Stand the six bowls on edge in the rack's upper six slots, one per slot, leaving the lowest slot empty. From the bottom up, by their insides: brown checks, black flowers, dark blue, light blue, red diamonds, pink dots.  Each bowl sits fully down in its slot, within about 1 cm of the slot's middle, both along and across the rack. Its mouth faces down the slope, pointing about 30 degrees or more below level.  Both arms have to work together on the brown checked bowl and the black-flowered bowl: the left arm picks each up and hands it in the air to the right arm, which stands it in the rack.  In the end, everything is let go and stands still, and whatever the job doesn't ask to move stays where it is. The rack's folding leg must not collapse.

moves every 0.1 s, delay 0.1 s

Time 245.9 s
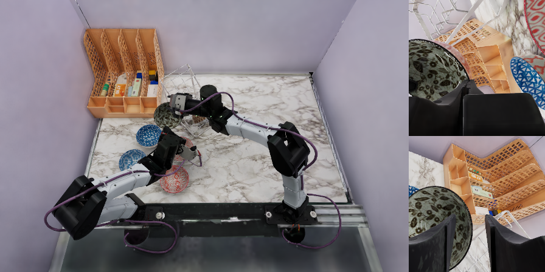C561 R466674389404508527517438577027 L466699375513539591468589467003

R501504501498500500487
R500502500499500500494
hold
hold
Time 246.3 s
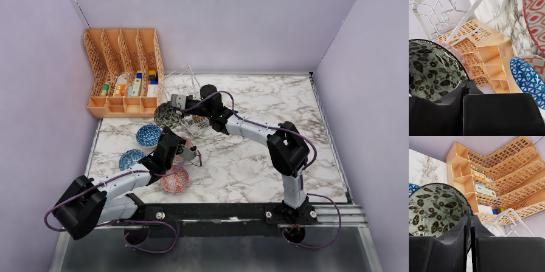C561 R467676389404509526516440578005 L466700375513539591468588466003

hold
L499500500500500500540
L499500500500500500540
L498501498499499501540
R500492500503500502497 L497504495497499501511
R501485500504500503497 L496505489496498503507
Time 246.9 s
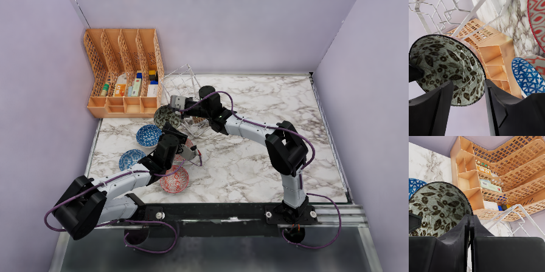C561 R467680389404513526514443581004 L466699375513538592469589468046

R500484500505500503497 L496507483494497504500
R500484500505500503497 L497507474492497503500
R500484500504500503497 L497507469490497503500
R500485500504500503497 L490511468486497499500
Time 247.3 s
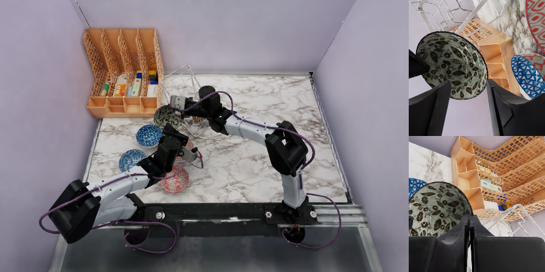C561 R466680389404513526514443581004 L468697371514538591470589467050

R501486499504500503497 L484515470482496497500
R503481498508499503497 L474523474478494494500
R506476497511498504497 L471528477475493491500
R511471495516496503497 L467531480473492488500
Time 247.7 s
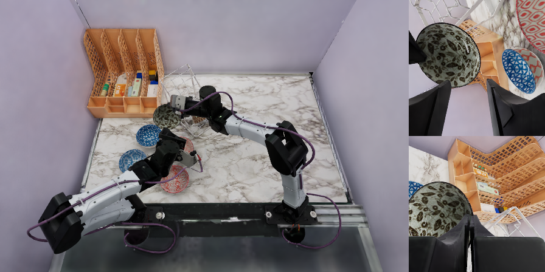C561 R466678389404510526516440579004 L466694364515544588479589459050

R515469494520495503497 L467531480473491486500
R520469494525494502497 L471528481473492485500
R523471495528493502497 L475527480474493483500
R523475495529492501497 L478525480475493482500
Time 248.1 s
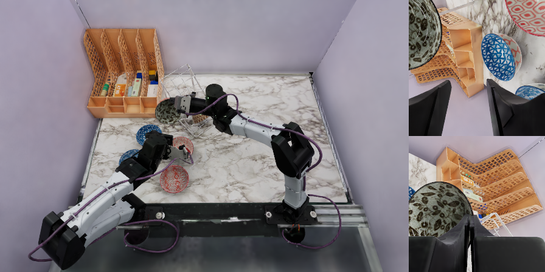C561 R470669389403502525516428568004 L455697362513556582499583444050

R522478496529492500497 L480524480476493480500
R520480496530493500497 L483524480477493479500
R519482496530493500497 L485524481477493478500
R518485496530493500497 L487523481478493477500
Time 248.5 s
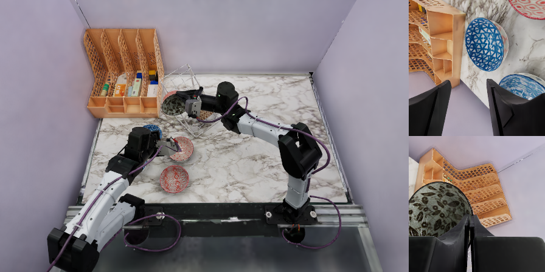C561 R477662390402495519513413547004 L445699361514564575521572434050

R518487497530494500497 L489522482478493476500
R519492498530494499497 L491521483480493474500
R519497498530494499497 L493520483481493473500
R519503498530494499497 L495518483483493472500
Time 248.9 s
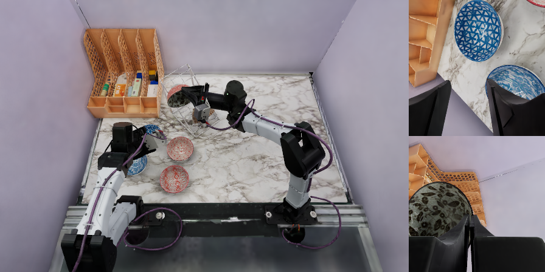C561 R482659390401491512512403523004 L437701360517570570543558431050

R519509498529495499497 L497516483484493471500
R519514497529495498497 L498515484486493470500
R520519497529495498497 L499514485487492469500
R522525496528495498497 L500514485488492469500
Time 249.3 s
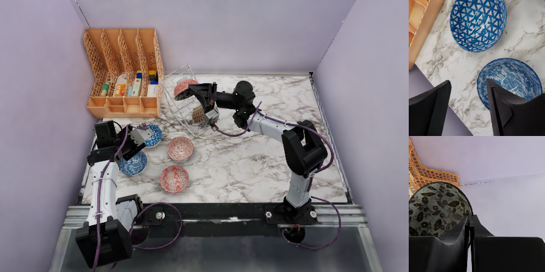C561 R489657390401487505513401496004 L430703359523571567563542434050

R524532497526496497497 L501513486489492468500
R523544501522497496497 L502512487490491468500
R522553504517497495497 L503511488491491467500
R516556508511498495497 L504511489493491467500
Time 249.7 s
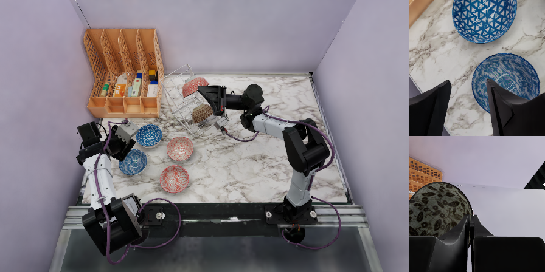C561 R498659390401486498514406469004 L423705358529569567578523442050

R511556509506498495497 L504510490494491468500
R504544507502499496497 L508508490496494473500
R499536505499499496497 L508508491497494474500
R497531505497500496497 L508509492497494476500
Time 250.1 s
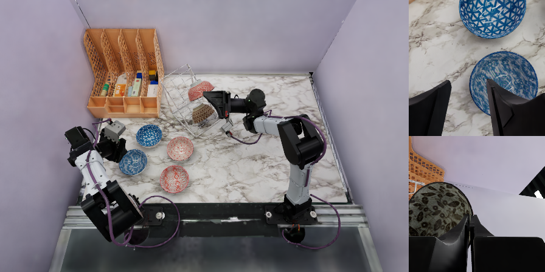C561 R502669391401488496512409460004 L419708357534565568587505452050

R496531507495500496497 L505511492497494476500
R496531508494500496497 L509510493497496480500
R496530508493500496497 L510508493498497481500
R497526507494501497497 L512507493499498482500
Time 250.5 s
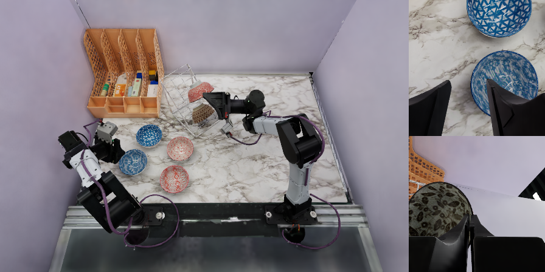C561 R501671391401489495512409459004 L415710356536562570591495459050

R498522506495501497497 L510509492498497481500
R498522506495501497497 L510511491497496481500
R498523506494501497497 L512509491498497483500
R498522506494501497497 L513508492498498483500
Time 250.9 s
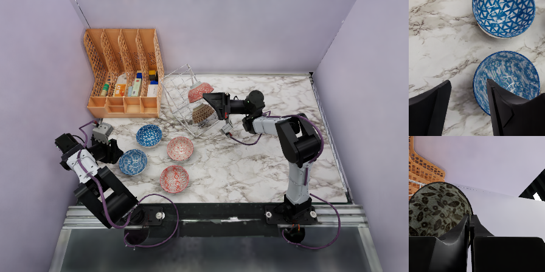C561 R501672392401489495512409459004 L413711356536559572592489463050

R498518505495501497497 L513508492499498483500
R499511503496501498497 L515509492498499484500
R500505502 L516507492498500485500
L518506492498501487500
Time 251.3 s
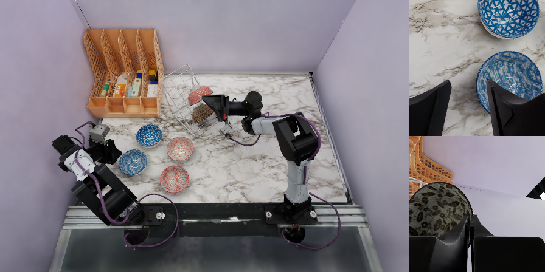C561 R501676393400491495510408463004 L412712356536558573593486465050

L519506492498501487500
L518506491498501487500
L518506491498501487500
L518506491498501487500
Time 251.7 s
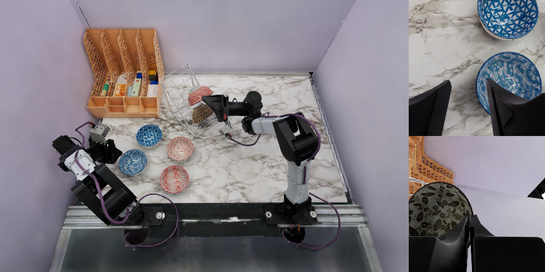C561 R501677393400492495510407464004 L412712356537557573592485465050

L516505492498501490500
L511502495499501493500
L505500498499500497500
L502499499
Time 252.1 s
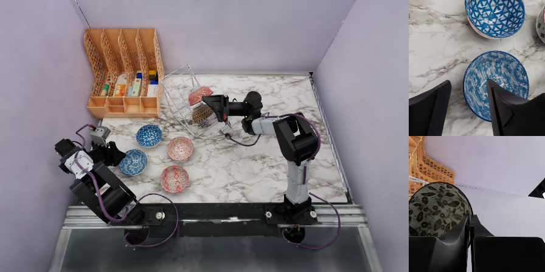C561 R501677393400492496509407464004 L416714354543554572590475465050

hold
hold
hold
hold
hold
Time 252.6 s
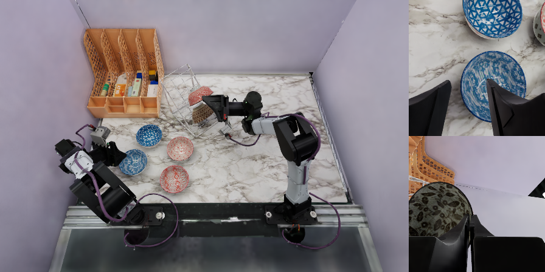C561 R501677393400492496509407464004 L416713354543554572590474465050

hold
hold
hold
hold
hold
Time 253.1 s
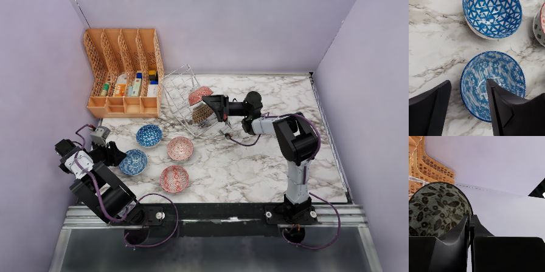C561 R501677393400492496509407464004 L416713354543554572590474465050

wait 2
L498501500
L498501500
R499501500
R499503501500499500497
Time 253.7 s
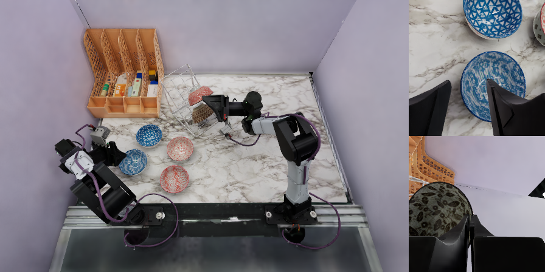C561 R501677393400492496509407464004 L416713354543554572590474466050

R497510503499498498497
R496516505498498497497
R494523508498497497497
R493528510498497496497
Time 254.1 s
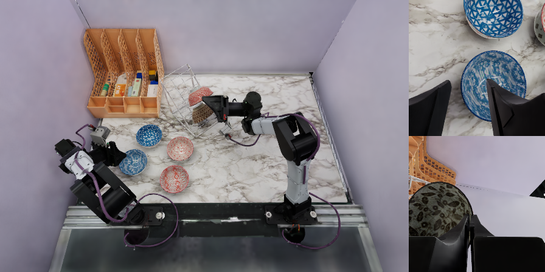C561 R501679394400492496508407465004 L416713354543555572590474466050

R492525510500496497497
R493520508501496498497
R494512505503496500497
R496509502505496501497
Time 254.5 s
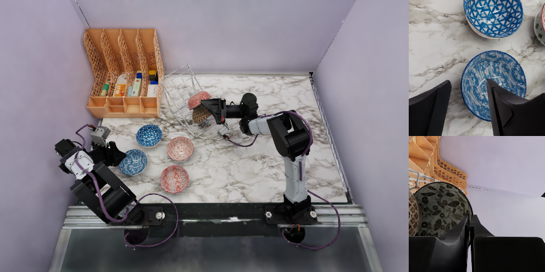C561 R499688396400495496506405469004 L416713354543555572590474466050

R498510499504496501497
R499513497503497500497
R501514496501497499497
R502516495499497499497
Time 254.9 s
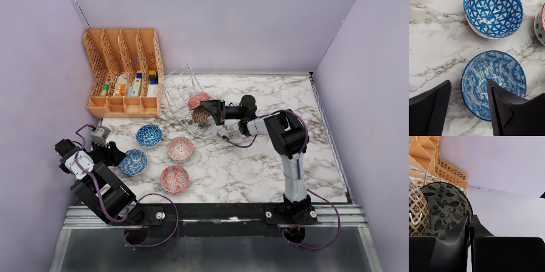C561 R499691397400495496506406467004 L416713354543555572590474466050

R502515494499497499497
R502515494500497499497
R501511495500497499497
R501507496501497499497
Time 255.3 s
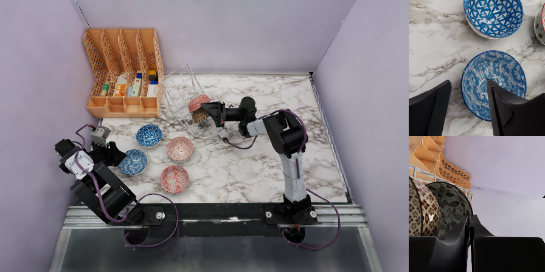C561 R499694397400495496506405469004 L416713354543555572590475466050

R501505497501497500497
R501505497501497500497
R500508498497498497515
R498511499492499495515
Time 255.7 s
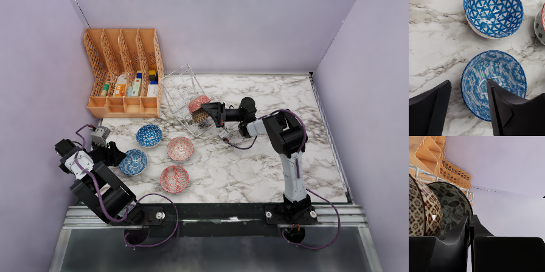C561 R499694396400495496506405468004 L416713354543555572590474466050

R498513498487500492521
R497513496481500489509
R499517493479501487506
R501522490478502486500
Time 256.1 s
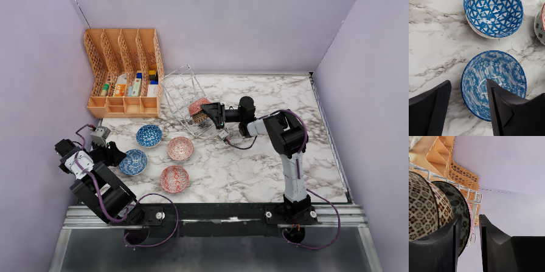C561 R499697397400500496501403475025 L416713354543555572590474466050

R506527486478502486500
R508528482477502487500
R511519476477501487500
R513515472476501487500
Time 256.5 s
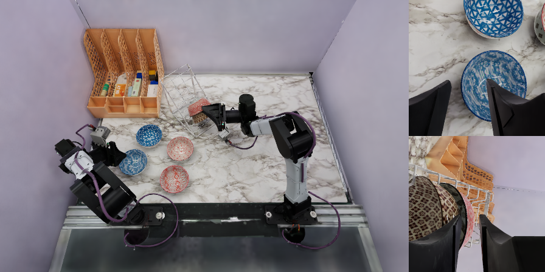C561 R501699395400509499492401487025 L416713354543555572590474466050

R514505467476501488500
R514496463476502490500
R512491465475503492500
R509491469473504493500
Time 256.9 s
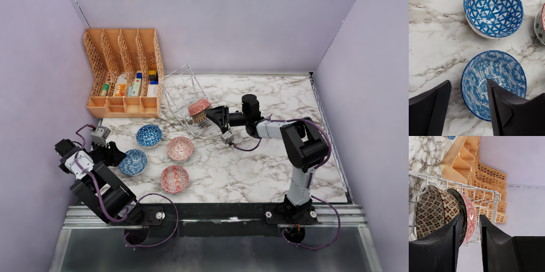C561 R505696388401516501484401501025 L416713354543555572590474466050

R501495478469506493525
R495499483466507493525
R491504485464509493518
R489503488464510494500
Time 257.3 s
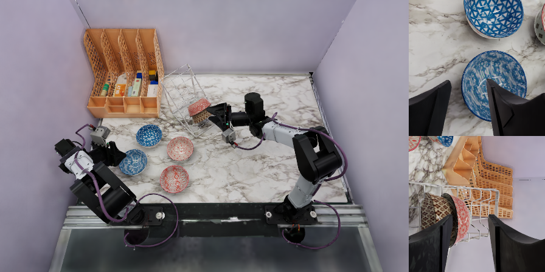C561 R506690383402520504481403518049 L416713354543555572590475466050

R487499489465511495500
R485497490465511495500
R483500490465512495500
R481504490465512495500
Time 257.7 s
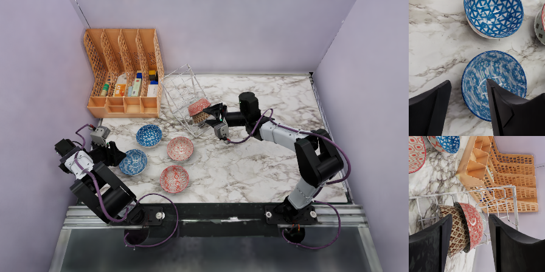C561 R502690382403525508481412544049 L416713354543555572590475466050

R480508489464513495500
R478512489464513494500
R476513490465514495500
R474516491465514494500
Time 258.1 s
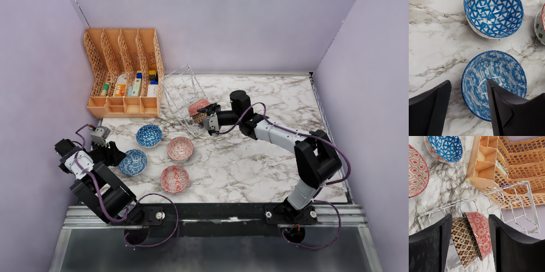C561 R495688380405529513486425565049 L416713354543555572590475466050

R473521491464514494500
R473522491465515494500
R472522491466516495500
R471522491466516495500
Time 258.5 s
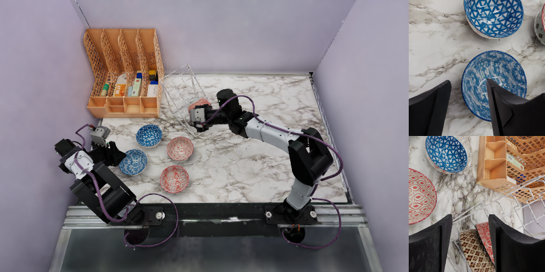C561 R487690379408534517494444582049 L416713354543555572590475466050

R469522492467516496500
R468522493468517496500
R468524493468517496500
R468525494469518496500
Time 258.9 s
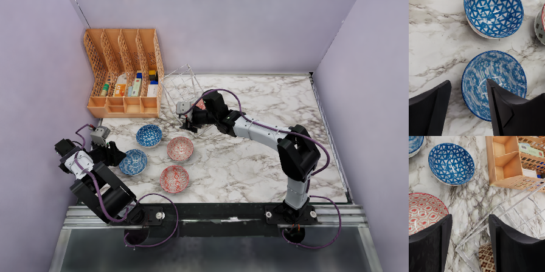C561 R477693379410539520506465593049 L416713354543555572590475466050

R467526495469518496500
R468528496470519496500
R469530498470519496500
R470531499471519496500
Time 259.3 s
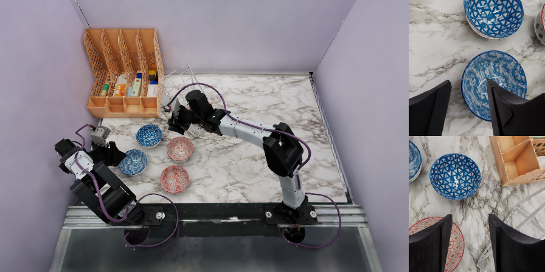C561 R466697380414545525521486597049 L416713354543555572590475466050

R471531502472520497500
R472531504473520498500
R474530506475519499500
R477528508478517499500
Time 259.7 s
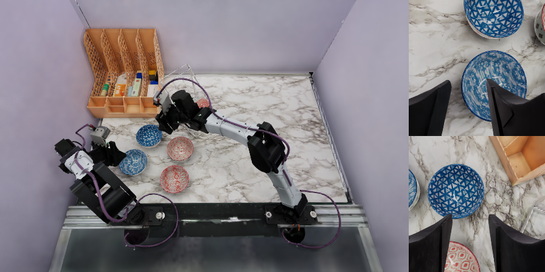C561 R456703383419550530537505593049 L416713354543555572590475466050

R482525506481514499500
R486521505484512499500
R490518502487509499500
R491515502489508499500
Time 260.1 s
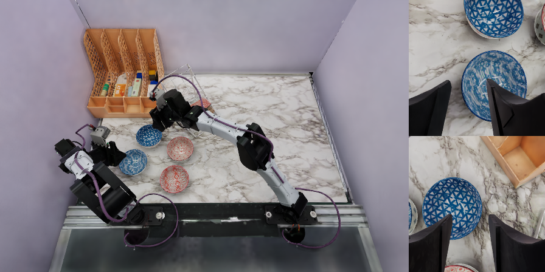C561 R450708389422552535549517585049 L416713354543555572590475466050

R493514500490506499500
R494514500491505499500
R496514497492504498500
R497514498493503499500
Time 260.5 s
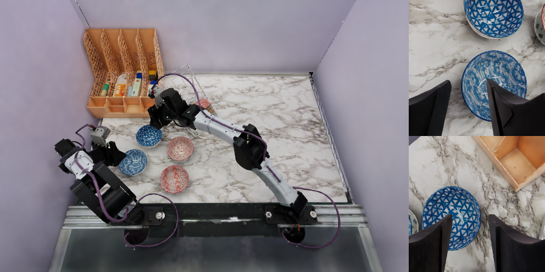C561 R447709391423552537554522582049 L416713354543555572590475466050

R496512499493503499500
R495511500494503500500
R496510499494503499500
R499511497494502498500
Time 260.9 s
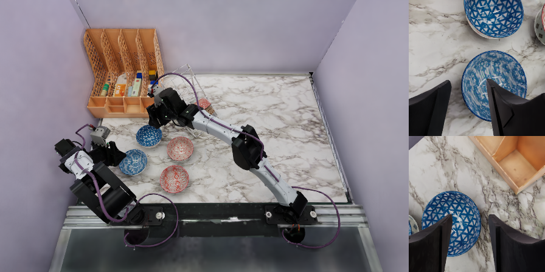C561 R446710392423552538555524580049 L416713354543555572590475466050

R500510496495502498500
R500509495495501498500
R500510494495501498500
R500510495495501498500
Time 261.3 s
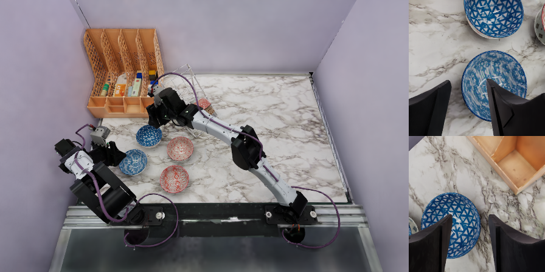C561 R446710393423552538556525579049 L416713354543555572590475466050

R501509496496501498500
R500508496497500498500
R500505496
R499501498
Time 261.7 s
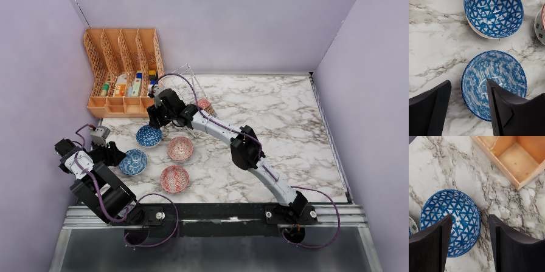C561 R446713392425555537557526578049 L416713354543555572590475466050

R499498498
R498497499
R498498499
R499498499
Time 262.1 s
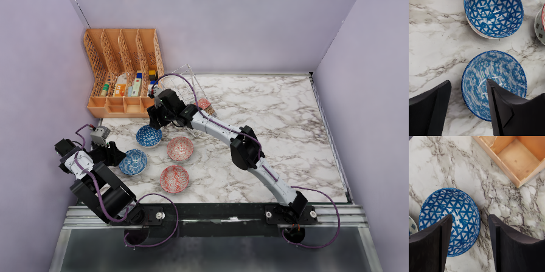C561 R446713392425556536557527577049 L416713354543555572590475466050

R498498499
R499498499
R499498500
R499498500
hold
R500498501
hold
R500498501
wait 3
R500500500
R499502500
R498507501501500502500
R498512502
R499521500
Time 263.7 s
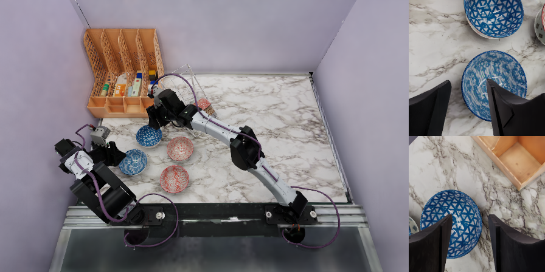C561 R445713392424554537557527578049 L416713354543555572590475466050

R500524499
R501527499499500499500
R502526498
R501517500
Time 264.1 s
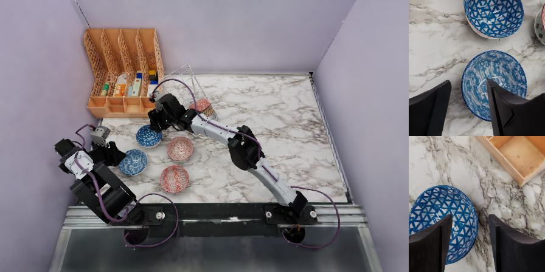C561 R446719392425554537557527578049 L416713354543555572590475466050

R501518499
R502517498
R502514499
R502513499
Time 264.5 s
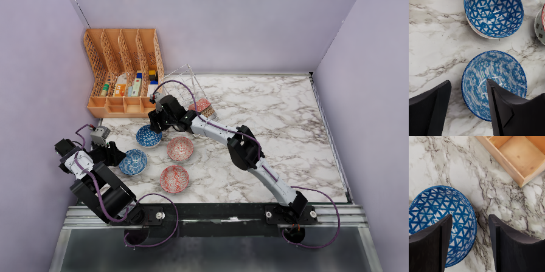C561 R445721392424553537557527578049 L416713354543555572590475466050

R502513498
R502513498498500498460
R503512498498500498460
R502508499499500499462
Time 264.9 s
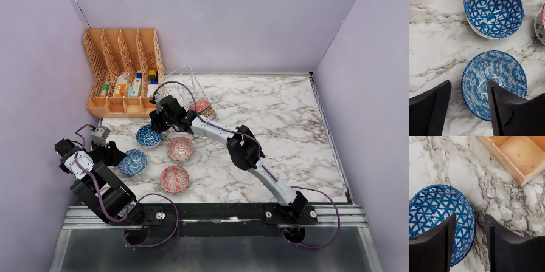C561 R446722392424554537557527578025 L416713354543555572590475466050

R501504499499500499489
hold
hold
hold
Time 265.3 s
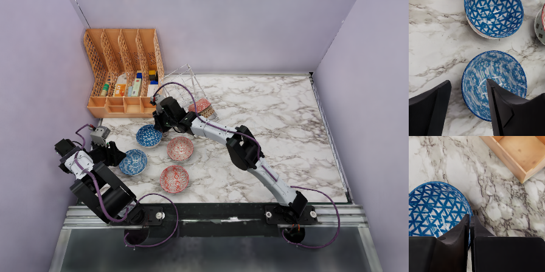C561 R446724391425555537557527578004 L416713354543555572590475466050

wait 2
R500492500
R500485501
R498470499503497501497
R497454498506495503497
R495438497512492506497
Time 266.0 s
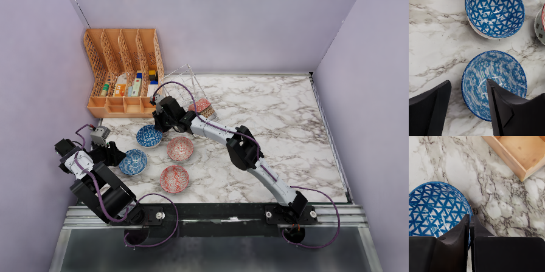C561 R446724391426557536557526577004 L416713354543555572590475466050

R493424496517489508497
R493425496516490509497
R493427496514492510497
R493413495518490513497
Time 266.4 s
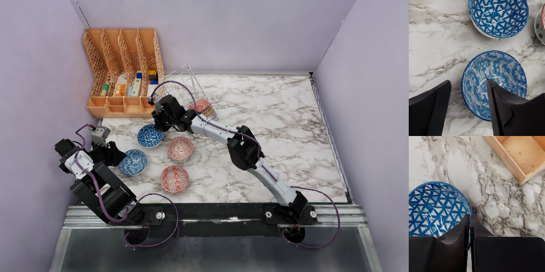C561 R447721391425556535553520582004 L416713354543555572590475466050

R493420496516492512497
R492425497515493512497
R490429499512495513497
R490416497517492515497
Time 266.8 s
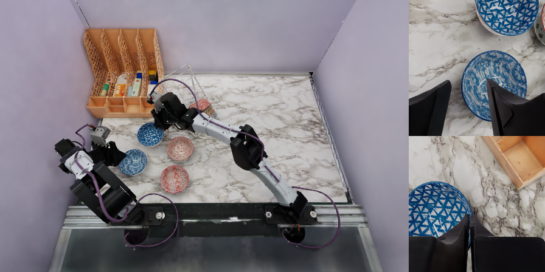C561 R447716390423554534549515586004 L416713354543555572590475466050

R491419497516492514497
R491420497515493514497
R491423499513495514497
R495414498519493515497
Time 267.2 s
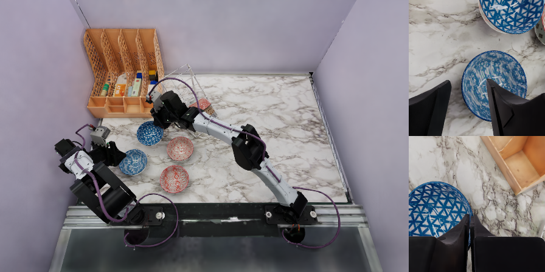C561 R446711390420550533545512589002 L416713354543555572590475466050

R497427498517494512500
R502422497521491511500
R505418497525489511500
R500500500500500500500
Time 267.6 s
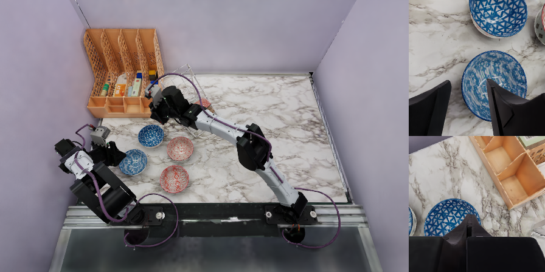C561 R446699390416541534539504592000 L416713354543555572590475466050

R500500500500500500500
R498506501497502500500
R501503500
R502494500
